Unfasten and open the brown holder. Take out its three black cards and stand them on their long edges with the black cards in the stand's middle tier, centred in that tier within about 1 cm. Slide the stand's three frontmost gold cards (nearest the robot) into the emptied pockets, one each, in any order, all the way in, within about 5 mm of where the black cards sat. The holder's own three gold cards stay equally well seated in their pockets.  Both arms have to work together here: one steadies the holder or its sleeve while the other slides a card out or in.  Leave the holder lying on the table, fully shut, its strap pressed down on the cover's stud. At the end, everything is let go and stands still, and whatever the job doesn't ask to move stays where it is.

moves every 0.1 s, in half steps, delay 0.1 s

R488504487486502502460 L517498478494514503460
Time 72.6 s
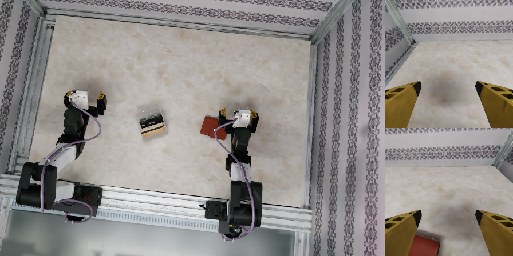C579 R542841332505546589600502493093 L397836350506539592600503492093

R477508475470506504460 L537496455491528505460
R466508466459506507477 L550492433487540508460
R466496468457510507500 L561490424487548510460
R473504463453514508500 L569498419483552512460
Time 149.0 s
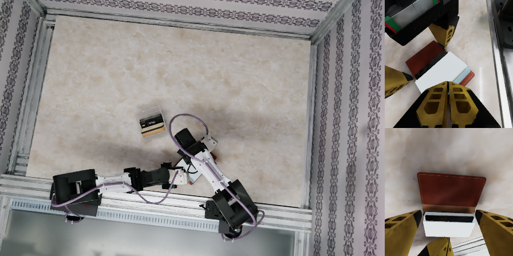C579 R503856287501600496579497439093 L492855276576563517509516402000

R499498506502510502500 L505494507
R499498506502510502500 L505494505
R499498506502508502500 L505494505
R499498506502508502500 L505494507
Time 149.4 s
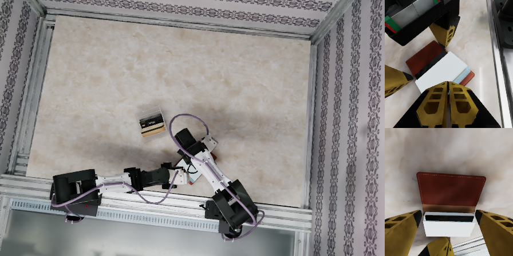C579 R503856287500600496578497438093 L492855276576563517509516402000

R499498508502506502500 L505494507
R497498508 L505494507
R497498508 L505494505
R497498508 L505494505
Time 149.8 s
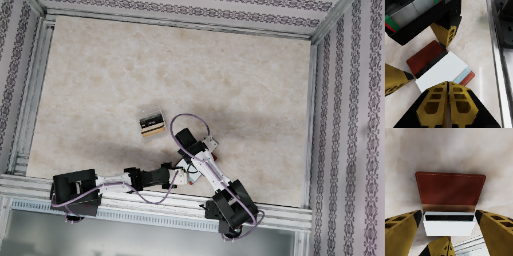C579 R503856287500600495576497435093 L492855276576563517509516402000

R497498508 L505494507
R497498508 L505494507
R497498508 L505496505
R495498509 L505496505
R495498509 L505496505
R497498508 L503498506
R497498508 L502500504
R497498508
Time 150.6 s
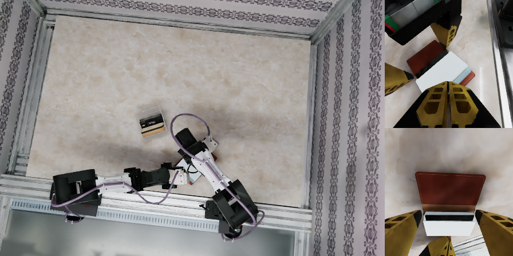C579 R503856287500600495576497435093 L492855276576563518509516402000

R497498506
R495498507 L502502502
R495498507
R497498506 L502504500
R497498506 L502504500
R497498506 L502504500
R497498506 L502504500
R497498506 L502506500
R497500506 L502504498
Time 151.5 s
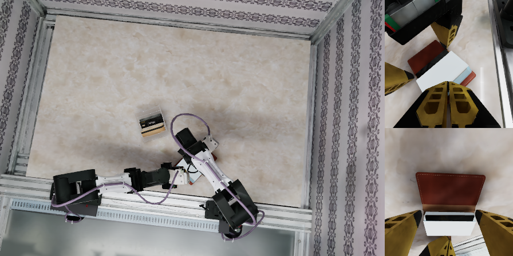C579 R503856287500600495576497435093 L492855276576563519510517402000

R497500504 L502504496
R497500504 L502504496
R497500504 L500504498
R497500504 L500504496
R497500504 L500504496
R498500504502498500495 L500504496
R497500504502498500495 L500504496
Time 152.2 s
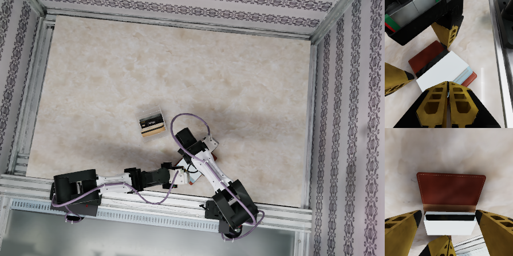C579 R503856287500600495576497435092 L492855276576562519511518402000

R498500504502500500495 L500504496
R498500504502500500495 L500504496
R498500504502500500495 L500504496
R498500502502500500495 L499504494
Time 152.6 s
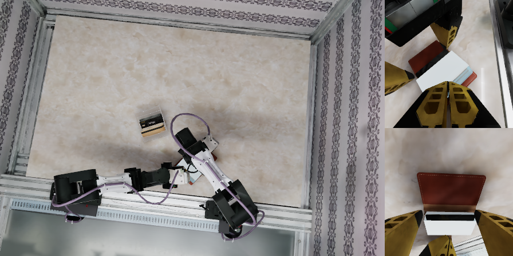C579 R503856287500600495576497435089 L492855277576562519511518402000

R498500502502500500508 L499502494
L499502494
L500502496
L500502496
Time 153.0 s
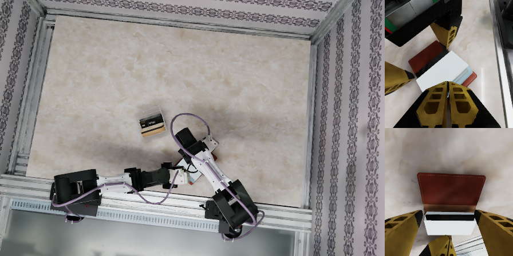C579 R503856287500600495576497435089 L492855277576562520511518402000

L500504496
L500502496
L500502496
L500502496
R500500502500502502514 L499504494
L499504494
R502502500500504500500 L500502496
R502500498500506500500 L500502496
R504500498500506500500 L500502496
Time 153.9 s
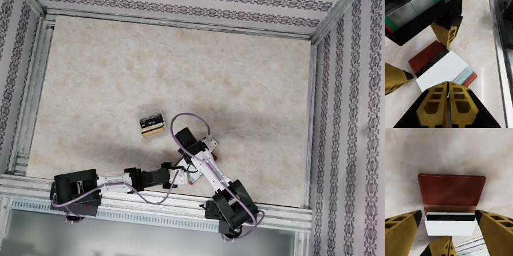C579 R503856288500600496575497434092 L492855277576562520511518402000

R504500498498506500500 L499502494
R504502498 L500502496
R502502496 L500502496
L500502496
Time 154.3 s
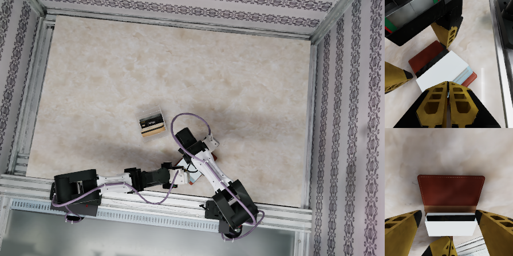C579 R503856288500600496574497433092 L492855277576562520511518402000

L499502494
L499502494
L500502496
L500502496
L500502496
R502500496500500502495 L499502494
R502500496500500502495 L500502496
R503500494498500502495 L500502496
R503500494498500502495 L500502496
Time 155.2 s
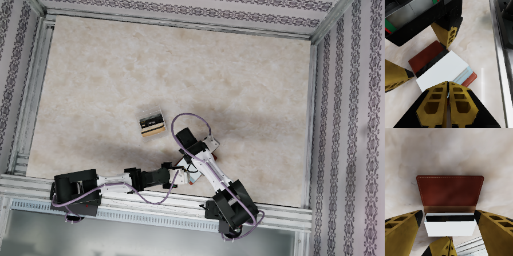C579 R504856288500600496574497432089 L492855277576562520511518402000

R501500494498500502495 L499502494
R497500494498498502495 L499502494
R497500494498498502495 L500502496
R498500496500498502495
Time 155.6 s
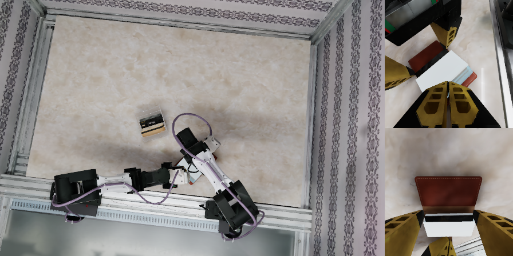C579 R504856288500600496573497432084 L492855277576562520511518402000

R498500496500498502508
hold
hold
hold
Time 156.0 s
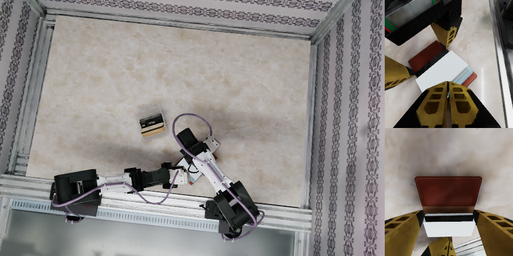C579 R504856287500600497573498432084 L492855277576562520511518402000

hold
R502500500
R504500503
R505500505
R507498507
R509498509
R509498511 L498502498
R507498509
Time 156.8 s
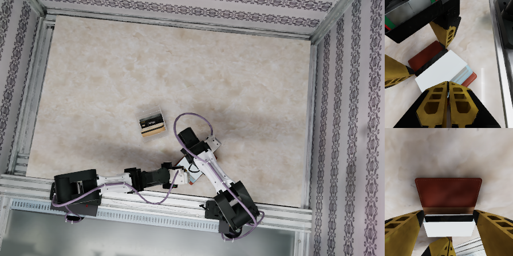C579 R505856288499600497573499432084 L492855277576562520511518402000

R505498507 L498504498
R505498505 L498502498
R505498505 L498502496
R503498506 L498502496
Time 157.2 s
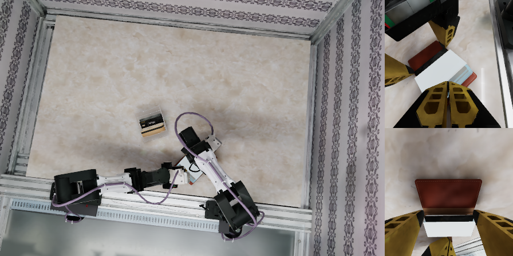C579 R505856288498600496573499432084 L492855277576562520511518402000

R502498504 L498504496
R502498504 L498504498
R502498504 L498504498
R500498504 L498504498
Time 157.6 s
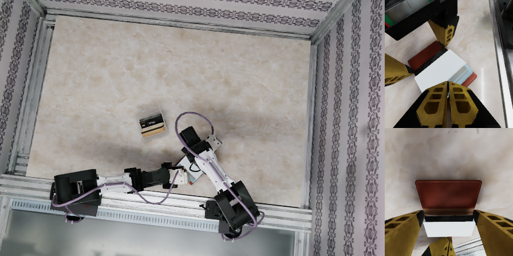C579 R505856288498600496574499432084 L492855277576562520511518402000

L498504496
L498504496
L498504498
L498502498
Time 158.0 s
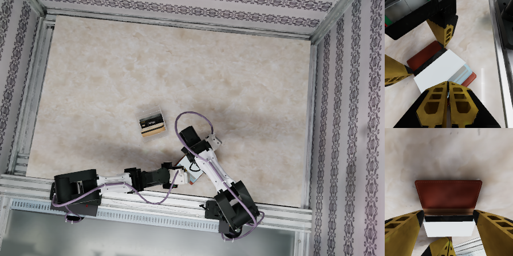C579 R505855289498600496574499433084 L492855277576562520511518402000

L498502498
L498502496
L498502496
L498502496
L498504498
L498490500
L500476500
L505474505
L511470511
L516472514
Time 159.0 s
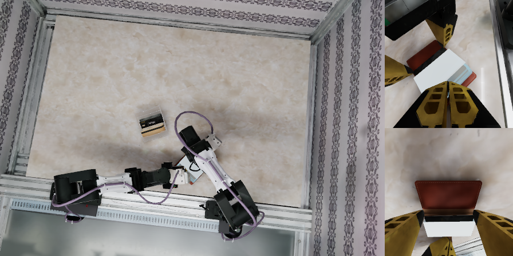C579 R505855289499600496574498433084 L492855277575563519510518402000

L518474516
L520472516
R500502496 L520478514501502494500
R500502496 L518482512501502494500
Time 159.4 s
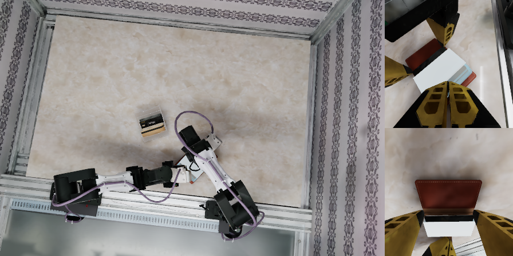C579 R505855289500600497574498432084 L493855278574565518510516402000

R500502496 L518486512503500492500
R500502496 L517490510503500492500
R500502496 L517490510503500492500
R500502496 L513490510503500494500
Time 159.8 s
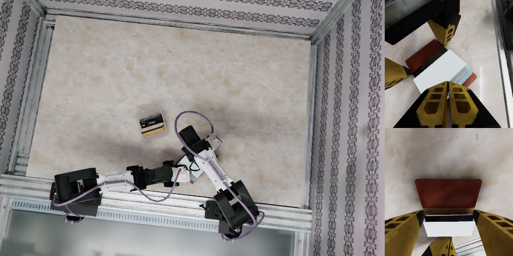C579 R505855289500600497574498432084 L494855278575564518510516402000

R500502496 L511490509
R500502496 L509490509
R500502496 L509490509
R500502496 L509490509
R500502496 L509490509
R500502496 L509490509
R500502496 L509490509
L509490509
L509490509
L509490509
L509490509
L509490509
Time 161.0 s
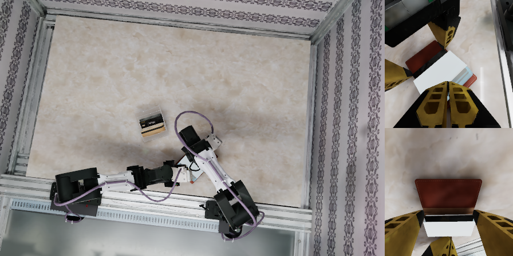C579 R505855289500600497574498432084 L494855278575564518510516402000

L509490509
L509490509
L509490509
L511480511
L516470512
L518462516
L520452518
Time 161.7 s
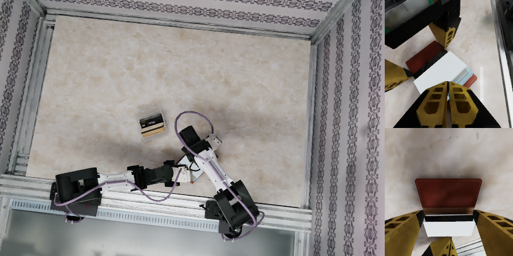C579 R505855289499600497574498432084 L494855278574564518509516402000

L520452518501500494500
L518454516503498492500
L518452516505498489500
L518452516505498487500
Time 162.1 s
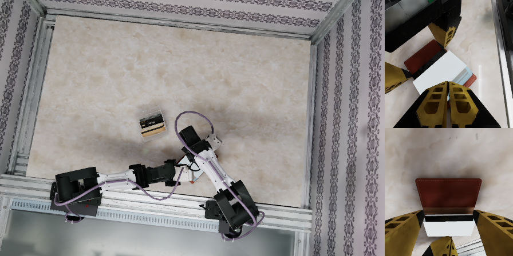C579 R506855289500600497574498432084 L495855278573567516508515401000

L518452516505498487500
L518452516505498487500
L518452516507498487500
L518454514507498487500
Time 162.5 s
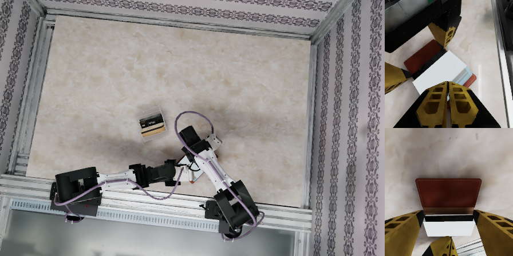C579 R506855289500600497574498432084 L495855278572567515507514401000

L518454514507496487500
L518458512505496487500
L515468506503498490500
L508484499501500494500
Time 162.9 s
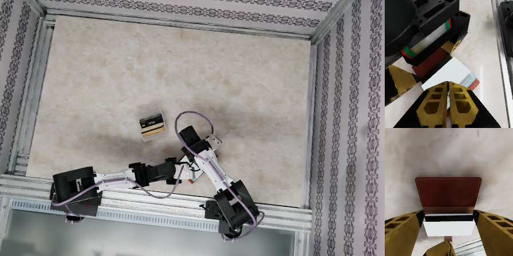C579 R505855289499600497574499432084 L496850280574564518509516402000

L503496496
L503498496
L503498496
L503498496
L503500496
hold
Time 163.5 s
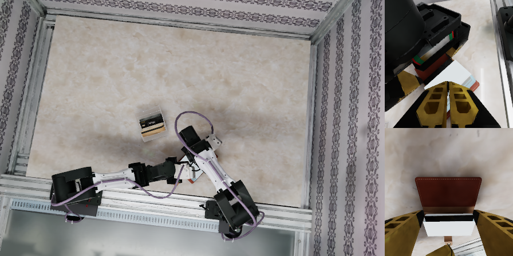C579 R505855289499600497574499432084 L497849281575563518510517402000

hold
L498504498
L498504498
L496506498
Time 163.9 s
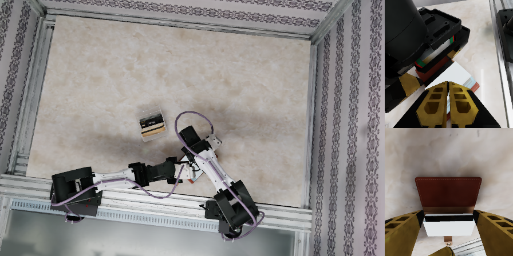C579 R505855289499600497574499432084 L497849281576562518510517402000

L496506498
L496506498
L496506498
L496506498
L496506498
L496506498
L496506498
L494512497
L492518497
L491520495
L493522495
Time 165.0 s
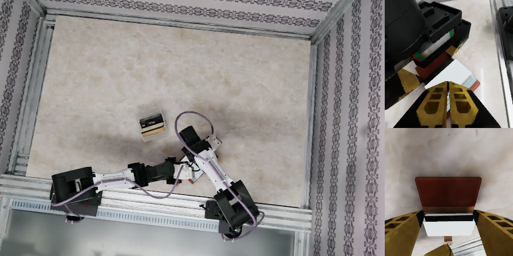C579 R505855289499600496574498432084 L496850280576563518510517402000

L496518497
L500520496
L500522498
L500526498
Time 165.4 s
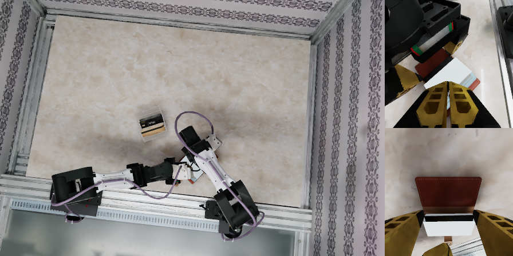C579 R505855289499600496574498432084 L495850280577561519510517402000

L498532496
L496536497
L492538497499500506500
L491538495499500506500
